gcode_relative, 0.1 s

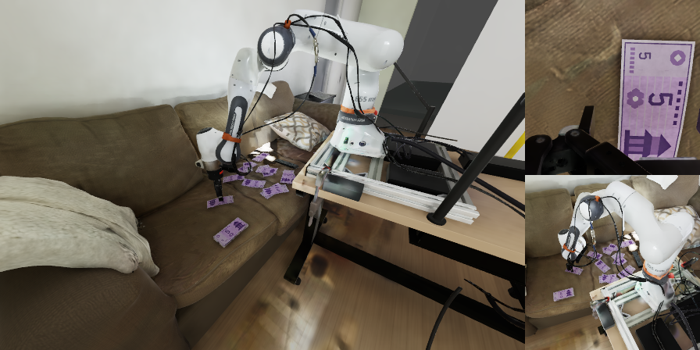R 486 325 176, -10 1 -100, -74 67 8, 88. Camera -76 812 779, 44 -70 -56, -85 -53 0

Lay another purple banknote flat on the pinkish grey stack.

G91 G1 X-0.7 Y-0.4 Z-1.1 A0.0 B0.0 C0.0 S88.0
